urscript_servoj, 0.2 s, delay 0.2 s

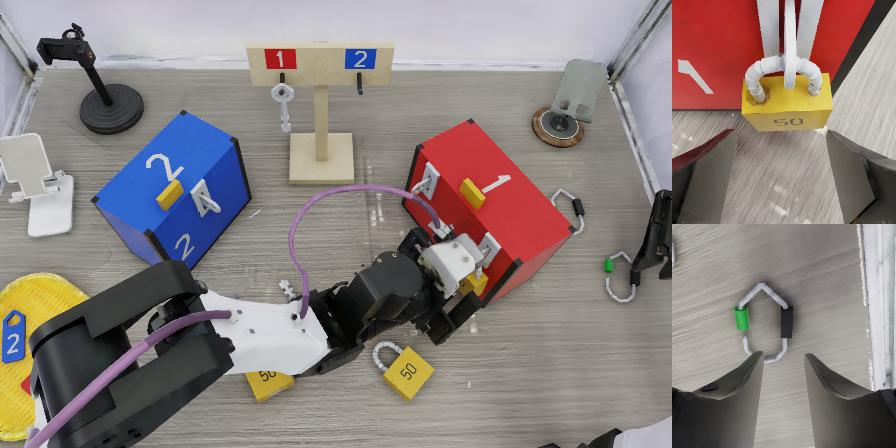R joints -32 104 71 -43 -3 -12, 299 -484 58, 24 -8 -97, -32 -95 -1, 32. L joints -61 122 63 39 -1 0, 273 -178 54, 48 -81 -34, -86 -51 0, 74. Camera 5 0 720, 48 -2 -88, -1 -100 2
servoj([-0.5503, 1.8083, 1.2400, -0.7524, -0.0482, -0.2175]) # right
rq_move(161) # right
servoj([-1.0614, 2.1377, 1.1021, 0.6858, -0.0239, -0.0043]) # left
rq_move(37) # left

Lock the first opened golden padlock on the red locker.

rq_move(160) # right
servoj([-1.0633, 2.0734, 1.0266, 0.6985, -0.0248, -0.0069]) # left
rq_move(35) # left
